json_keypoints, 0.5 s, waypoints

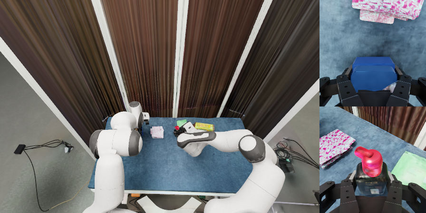R 638 -65 51, 56 51 -65, 66 -75 -2, 45. L 648 236 31, 0 -1 -100, -98 -21 0, 60. Camera -62 28 1162, 65 4 -76, 4 -100 -2
{"right": {"points": [570.6, -126.7, 129.3, 616.3, -41.0, 51.7, 659.0, -89.7, 50.1]}, "left": {"points": [648.3, 238.0, 151.1, 609.2, 227.9, 31.2, 687.4, 244.6, 31.0]}}

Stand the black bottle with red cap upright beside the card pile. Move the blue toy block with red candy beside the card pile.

{"right": {"points": [567.0, -121.1, 127.9, 627.2, -49.8, 51.4, 643.8, -68.1, 51.4]}, "left": {"points": [649.2, 231.8, 148.2, 629.6, 227.2, 28.3, 668.5, 236.2, 28.2]}}
